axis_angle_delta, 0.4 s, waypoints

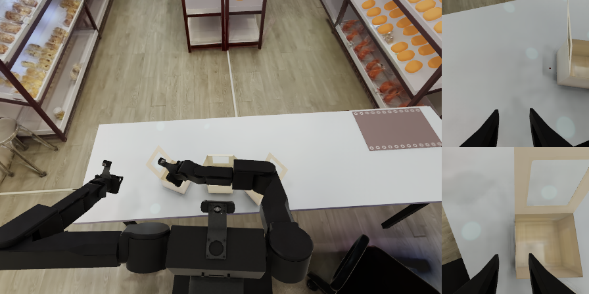R 377 240 167, 21 56 -80, 94 -34 1, 33. L 345 468 203, 71 -13 -70, -18 -98 0, 33. Camera -176 -31 1240, 56 4 -83, 4 -100 -2

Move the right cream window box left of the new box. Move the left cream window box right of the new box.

right position: 0.2 -0.3 -0.1; rotation: -0.55 0.42 -0.72 0.9; gripper: 3.4
left position: 0.0 0.0 0.0; gripper: 3.4
